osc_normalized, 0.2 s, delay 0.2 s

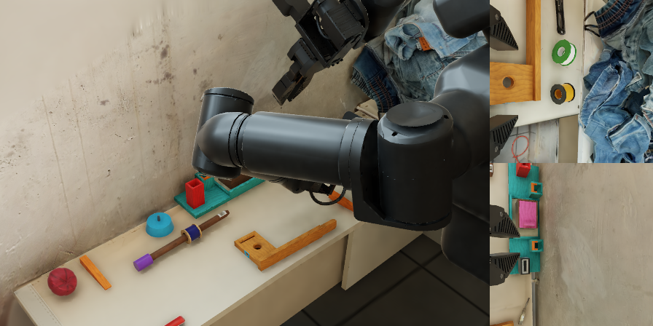R 463 -1 231, 50 0 -86, -1 -100 0, 20. L 319 -167 22, 3 -82 -57, -100 -3 0, 81. Camera -318 775 904, 60 -51 -61, -65 -76 0

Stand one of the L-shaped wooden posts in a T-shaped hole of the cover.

[0.000, 0.000, 0.000, 0.000, 0.000, 0.000, 0.62, 0.000, 0.000, 0.000, -0.001, -0.005, 0.003, 0.25]
